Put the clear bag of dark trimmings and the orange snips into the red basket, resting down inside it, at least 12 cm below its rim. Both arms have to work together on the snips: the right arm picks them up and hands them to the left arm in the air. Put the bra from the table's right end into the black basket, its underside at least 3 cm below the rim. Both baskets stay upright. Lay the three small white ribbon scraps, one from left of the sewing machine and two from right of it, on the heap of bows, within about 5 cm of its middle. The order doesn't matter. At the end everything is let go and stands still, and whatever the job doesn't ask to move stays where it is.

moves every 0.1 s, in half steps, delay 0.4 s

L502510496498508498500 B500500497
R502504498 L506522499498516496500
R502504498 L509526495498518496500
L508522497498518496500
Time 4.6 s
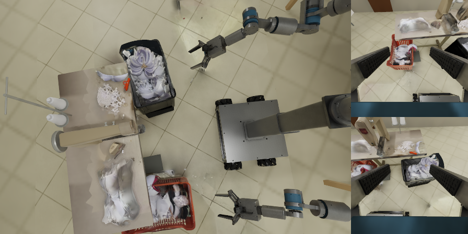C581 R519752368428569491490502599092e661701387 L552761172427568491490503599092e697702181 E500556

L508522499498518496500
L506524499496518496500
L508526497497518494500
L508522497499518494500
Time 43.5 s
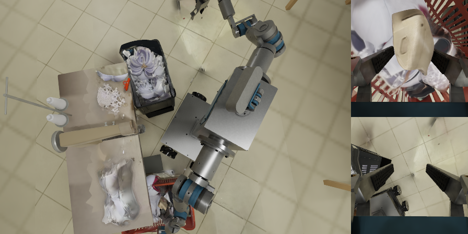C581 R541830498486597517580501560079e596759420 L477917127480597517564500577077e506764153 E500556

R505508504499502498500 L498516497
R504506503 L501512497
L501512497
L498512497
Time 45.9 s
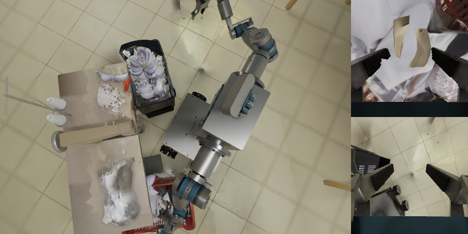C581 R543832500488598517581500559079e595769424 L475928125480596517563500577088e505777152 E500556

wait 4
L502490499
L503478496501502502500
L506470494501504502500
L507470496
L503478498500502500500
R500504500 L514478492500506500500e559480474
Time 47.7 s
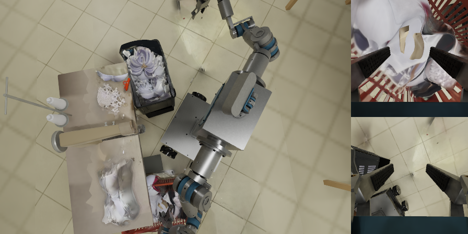C581 R543831500488598517581500559079e595767424 L477917123479596519567500574091e523767143 E500556

L507480501502502499500
L507482505502504499500
L504478511
L507476512501504502500
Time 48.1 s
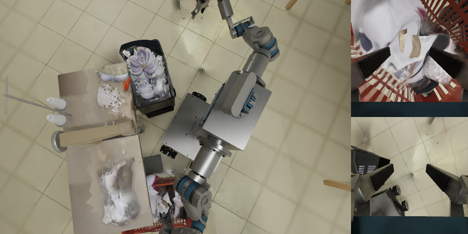C581 R543831500488598517581500559079e595767424 L478912124478595520569500572091e528763140 E500556

L509474511
L507482508
L508484509500504500500
L506480515
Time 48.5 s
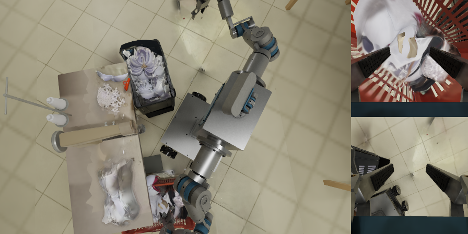C581 R543831500488598517581500559079e595767424 L478907126478595522570500571091e532759137 E500556

L507478517500504500500e527484499
L507478517e525486500
L505486513501502502500
L507486512501504502500
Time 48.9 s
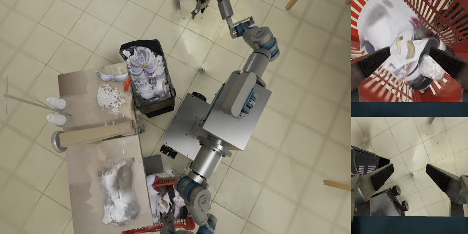C581 R543831500488598517581500559079e595767424 L479904128478595523572500570091e536755135 E500556

L504480516
L507478517500504500500
L507478517
L504484511501502502500
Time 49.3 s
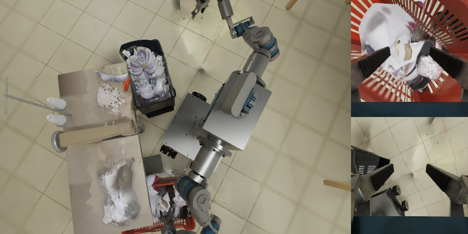C581 R543831500488598517581500559079e595767424 L480900131478595523574500568091e541752135 E500556

L507484512
L505480518503502501500
L507478517
L505478518500504500500
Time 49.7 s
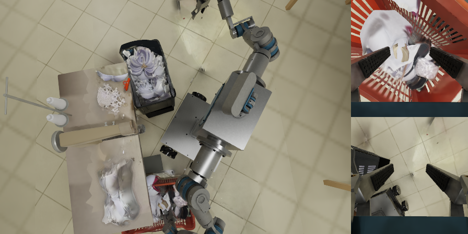C581 R543831500488598517581500559079e595767424 L481895135478594524575501566091e544748133 E500556

L507486512
L504484511501504502500
L504480516
L505478518500502500500
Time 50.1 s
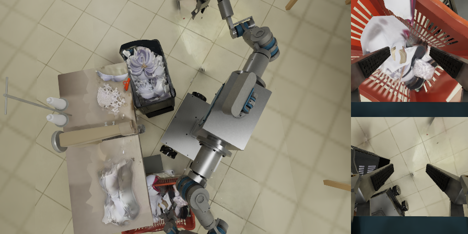C581 R543831500488598517581500559079e595767424 L482892138478594526576500565091e546745132 E500556

L507478517500504500500
L506484510
L505486513501502502500
L505482518
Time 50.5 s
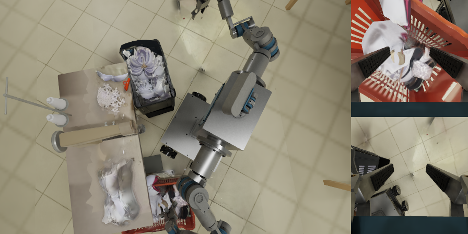C581 R543831500488598517581500559079e595767424 L482888142477594527577500563092e548742132 E500556

L507478517502504499500
L506478515
L504484511e514492504
L505484513501502502500e517492506
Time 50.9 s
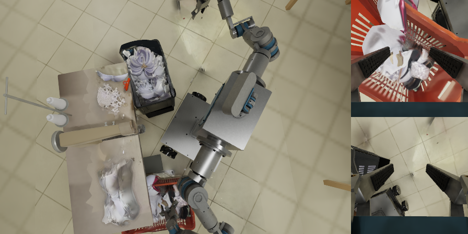C581 R543831500488598517581500559079e595767424 L483885145478593528579501562092e550739131 E500556

L505480518501504502500
L505478518
L507478517501504502500
L506484510
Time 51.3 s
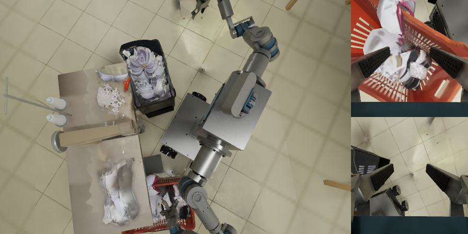C581 R543831500488598517581500559079e595767423 L484881148478593529580500560092e552735131 E500556

L503494505
hold
hold
hold
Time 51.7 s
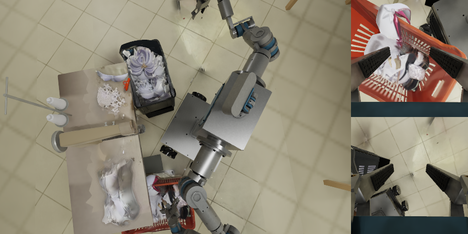C581 R543831500488598517581500559079e595767424 L485877152478593530582501558092e555733131 E500556

B497499500
B492499500
B487499500
B483499500
B480500500
B479500500
B479501500
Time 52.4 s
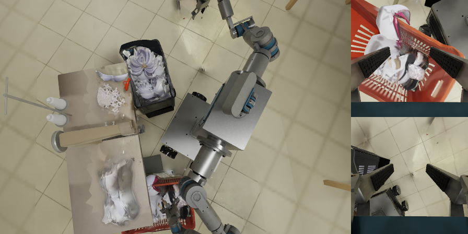C581 R543831500488598517581500559079e595767424 L486876152478593530582501558092e555732131 E500556

B479501500
B482502506
B486502512
B489502517
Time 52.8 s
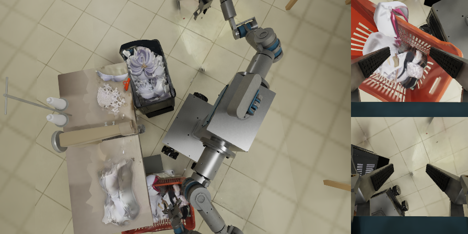C581 R547831499488598517581500559079e599767422 L489876151478593530582501558092e559732129 E500556

B491502520
B492503521
B492503521
B493503521
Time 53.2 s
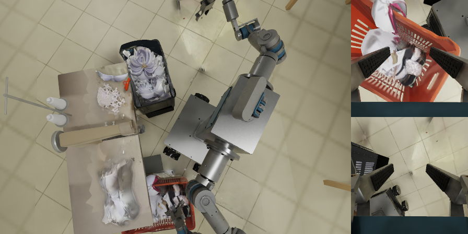C581 R550831496488598517580500560079e602767420 L495876148477593530581501558092e565732127 E500556

B493503521
B493503521
B492503521
B492503522
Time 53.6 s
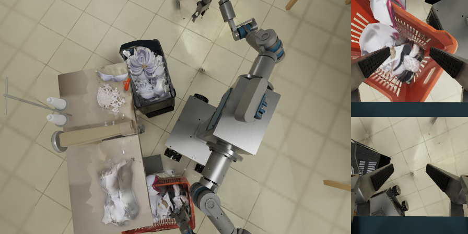C581 R544831495487598517578500562079e599767420 L500876144476593529579501561092e571732126 E500556

B492503522
B492503522
B493503521
B493503521
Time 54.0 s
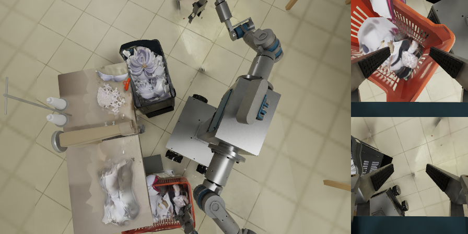C581 R536831492486598516576500565079e594767420 L507876141475593528577501564092e578732125 E500556

B493503521
B493503521
B492503522
B492503522
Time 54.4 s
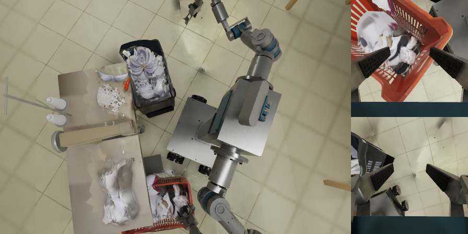C581 R528831490486598516573500569079e589767420 L514876137474593527574501567092e586732124 E500556

B492503522
B493503521
B493503521
B493503521
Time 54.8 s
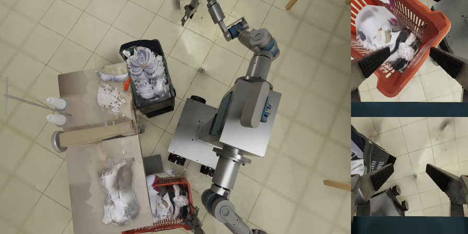C581 R521831487485598515570500571079e585767419 L521876134473593526571501570092e593732124 E500556

B493503521
B492503522
B492503522
B492503522
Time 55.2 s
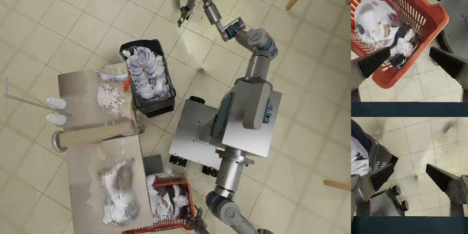C581 R514831484485598515567500574079e580767419 L528876131472593525568501573092e601732124 E500556

B493503522
B493503521
B493503521
B493503521
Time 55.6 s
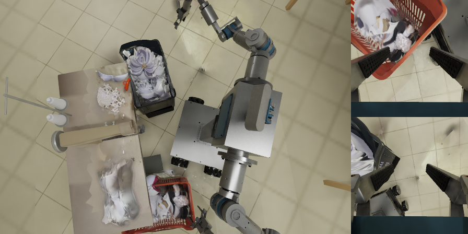C581 R507831480484598514564500577079e576767418 L535876128471593524565501576092e608732125 E500556

B493503521
B493504522
B493504522
B493504522
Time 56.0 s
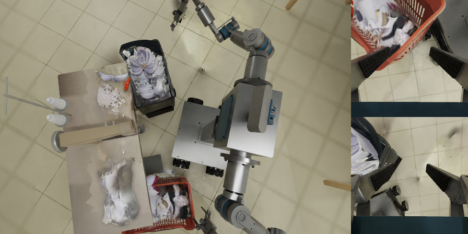C581 R502831477483598513562500579079e572767418 L541876126470593523563501578092e614732125 E500556

B493503521
B493503521
B493503521
B493504521
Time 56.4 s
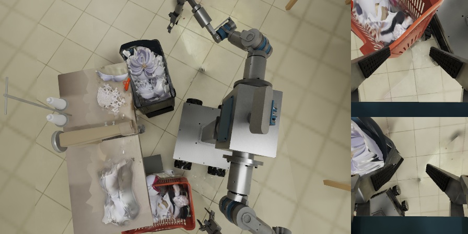C581 R495831473483598513558500581079e568767416 L549876124469593522560501580092e621732126 E500556

B493504522
B493504522
B493503522
B493503522
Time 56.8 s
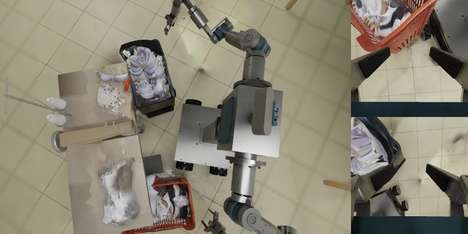C581 R489831469482598512555500583079e564767415 L556876123468593521556501583092e628732127 E500556

B493503521
B493504521
B493504521
B493504521
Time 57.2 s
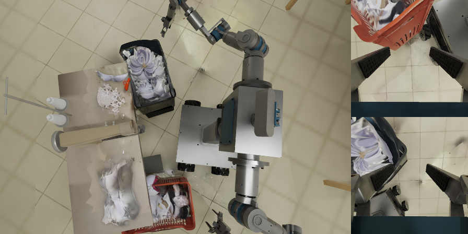C581 R482831465482598511552500586079e560767414 L563876121468593519553501585092e636732128 E500556

B493504522
B493504522
B493504522
B493504521
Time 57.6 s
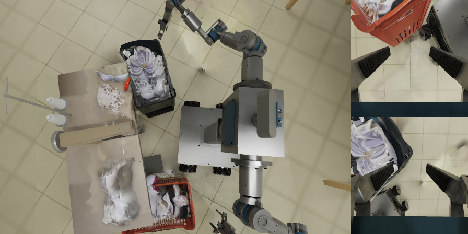C581 R475831460482598511548500588079e555767412 L571876120467593518549501587092e644732130 E500556

B493503522
B493503521
B493504521
B493504522
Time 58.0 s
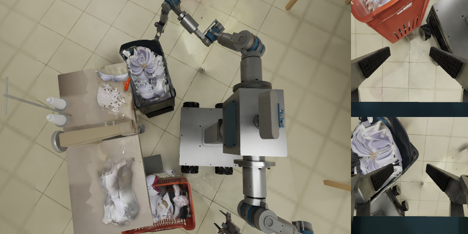C581 R470831455481598510545500589079e551767411 L578876119466593517546501589092e650732132 E500556

B493504522
B493504521
B493504522
B493504521
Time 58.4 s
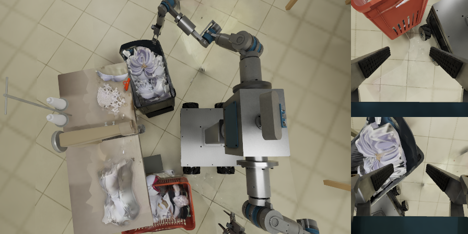C581 R464831450481598509541500591079e547767409 L587876119465593515542501591092e658732135 E500556

B494504521
B494504522
B494504522
B493504522
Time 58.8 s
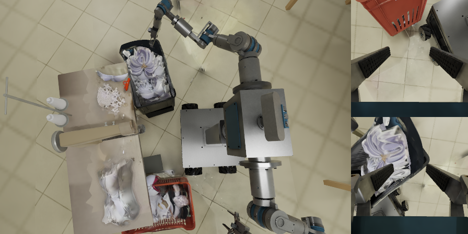C581 R459831444480598508537500593079e543767406 L594876118465593514539501592092e664732137 E500556

B493504521
B493504521
B494504521
B494504521
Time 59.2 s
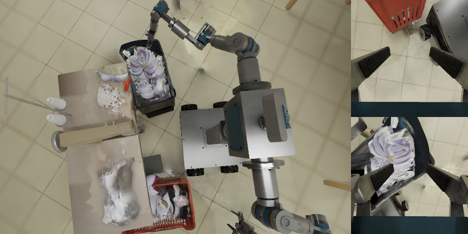C581 R453831439480598508534500594079e539767404 L602876118464593512535501594092e671732140 E500556

B494504522
B493504522
B493504522
B497502522
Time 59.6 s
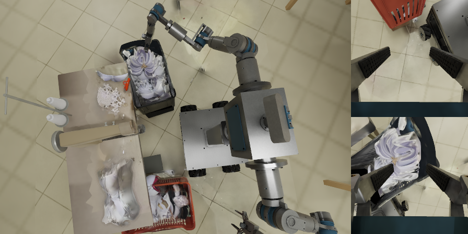C581 R449831434480598507530500595079e536767402 L608876119464593511532501595092e677732143 E500556

B502501521
B506500521
B508499521
B510498521
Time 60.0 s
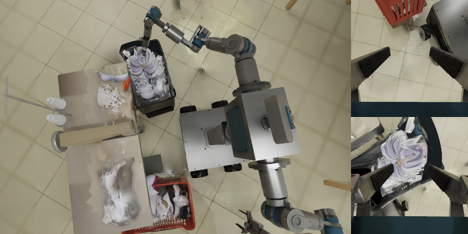C581 R443831427480598506526500597079e532767399 L617876119464593510527501596092e684732146 E500556

B511497521
B511496521
B511496521
B510495521
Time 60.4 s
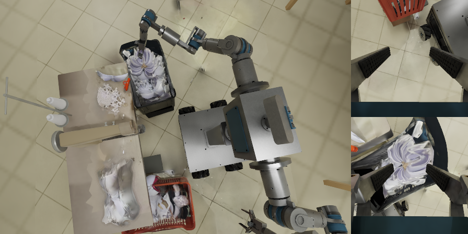C581 R437831421479598505522500597079e526767397 L622876120463593508524501597092e688732150 E500556

B510494521
B510494521
B510494521
B510494521
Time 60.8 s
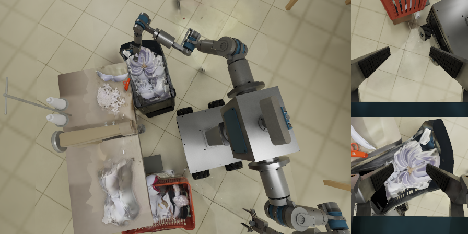C581 R428831414479598504518500598079e518767394 L625876121463593507520501598092e690732154 E500556

B510494521
B510494521
B511493520
B511493521
